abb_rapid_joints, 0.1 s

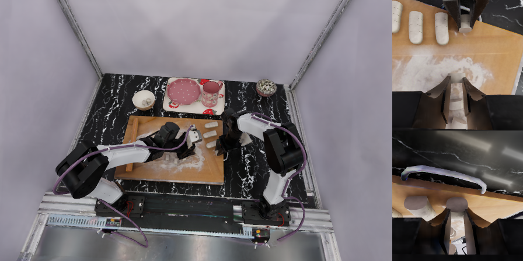R joints 26 107 66 -52 -9 96, 257 -111 34, -11 13 -99, -94 -35 6, 18. L joints -44 84 37 10 24 16, 232 11 88, 26 -79 -55, -95 -32 0, 18. Camera -162 1 934, 51 0 -86, 4 -100 2
T_ROB_R: MoveAbsJ [25.8,107.2,66.5,-52.4,-9.0,95.5], vmax, fine, tool0;
T_ROB_R: g_MoveTo 18.4;
T_ROB_L: MoveAbsJ [-43.7,84.3,37.3,9.6,23.6,16.4], vmax, fine, tool0;
T_ROB_L: g_MoveTo 17.8;

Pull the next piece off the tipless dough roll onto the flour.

T_ROB_R: MoveAbsJ [27.3,105.8,68.0,-53.1,-8.1,96.5], vmax, fine, tool0;
T_ROB_R: g_MoveTo 0.0;
T_ROB_L: MoveAbsJ [-33.0,89.2,44.8,-2.1,38.0,32.1], vmax, fine, tool0;
T_ROB_L: g_MoveTo 0.0;
